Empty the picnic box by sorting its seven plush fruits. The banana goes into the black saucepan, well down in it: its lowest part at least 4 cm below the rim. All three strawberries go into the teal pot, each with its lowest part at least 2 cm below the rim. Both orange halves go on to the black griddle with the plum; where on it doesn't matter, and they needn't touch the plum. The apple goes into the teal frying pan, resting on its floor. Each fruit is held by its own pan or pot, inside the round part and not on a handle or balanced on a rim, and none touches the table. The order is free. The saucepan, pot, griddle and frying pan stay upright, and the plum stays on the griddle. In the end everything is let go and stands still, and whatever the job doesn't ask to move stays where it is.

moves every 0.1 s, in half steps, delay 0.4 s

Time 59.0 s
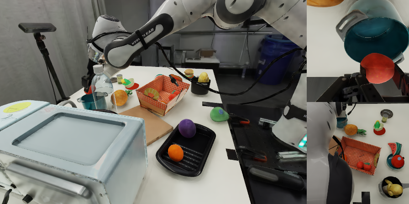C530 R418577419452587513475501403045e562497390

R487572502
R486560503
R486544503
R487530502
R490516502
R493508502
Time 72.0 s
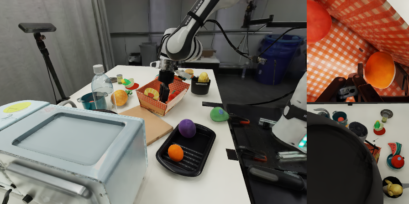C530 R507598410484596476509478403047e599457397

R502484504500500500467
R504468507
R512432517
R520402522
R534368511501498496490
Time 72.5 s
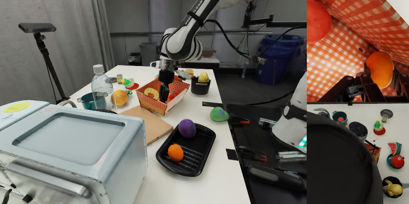C530 R507598410484596476509478403033e600457397

R547346495506498494490
R561362442512496490490
R575386398519496485490
R584434357524496481490
R587470337526500478490
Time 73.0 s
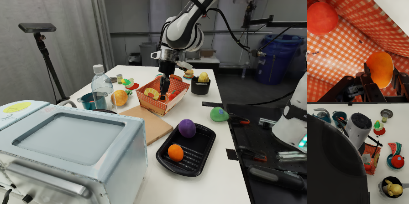C530 R508585412484596477509478403033e605452390

R582502333529500478490
R578522337529502478490
R570538348531502479490
R562550357529500481490
R549564364529500484490
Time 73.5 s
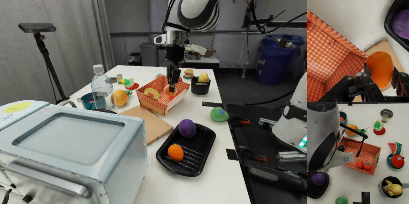C530 R518569390492599485512486402033e618443366

R538574368527500487490
R522586393520500491490
R506598412510502496490
R490596444
R481594462492504500490
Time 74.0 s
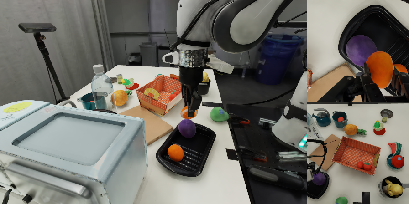C530 R532577360506600502514501401033e623443354

R477580472487506499490
R473568477489506500490
R471550475490504502490
R468538475493504504490
R470524477496502504490
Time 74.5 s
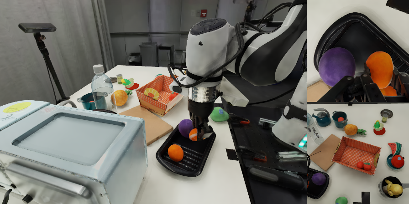C530 R537592350509599514516513402033e612445363

R470512479496502504490
R470504482496502504490
R470502485497502506490
R473500488497502506490
R474502486
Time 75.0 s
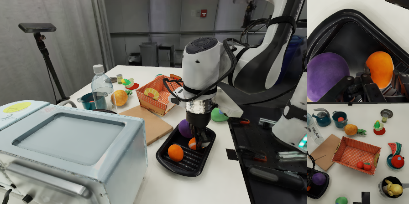C530 R537601349511599511515509401033e602449373

R478502488
R486504492
R493502496
hold
hold
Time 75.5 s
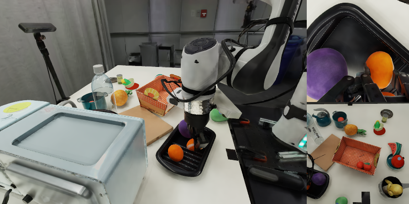C530 R535601347510599510514508401033e601450374

hold
hold
hold
R501498501503500500517
R501498501503500500517
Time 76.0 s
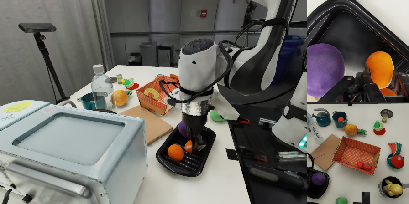C530 R533601346509599508514507401033e599450376

R501498501503500500517
R501498501501500499510
hold
R502498504
R502498504
R502498504
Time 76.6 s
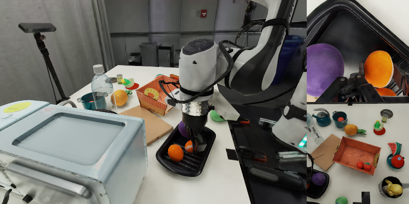C530 R533601346509599509514507401049e599450376

R502498504
R502498504
hold
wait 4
R500482497500500500509
R498464496499500501509
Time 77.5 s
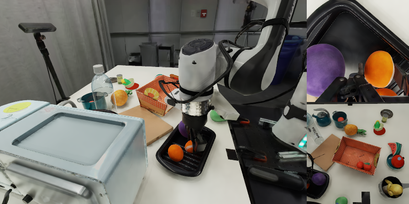C530 R534601347510599509513508401049e599450376

R494428503500496500507
R490400516500494500500
R486386570501484496500
R483386619501476493500
R484406662501470490500
R483428680498468487500
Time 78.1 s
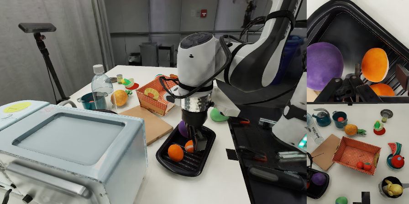C530 R533596345511599507512506401059e603448372

R485452687493466485500
R484470684487466482500
R482486687485466481500
R479498684484466482500
R475512683483464481500
